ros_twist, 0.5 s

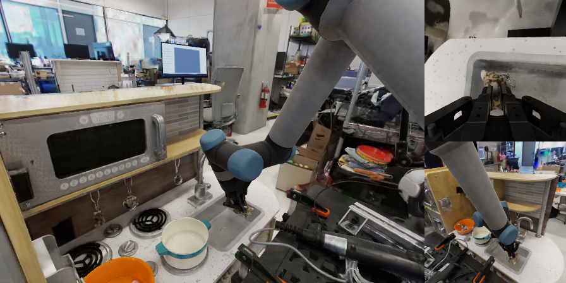R 540 -130 104, -21 -38 -90, -12 93 -36, 10. Camera 234 393 572, 61 -70 -37, -74 -67 5

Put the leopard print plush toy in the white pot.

twist: {linear: {x: 0.002, y: 0.004, z: 0.056}, angular: {x: 0.00, y: 0.00, z: 0.00}}
gripper: {position: 0.000}
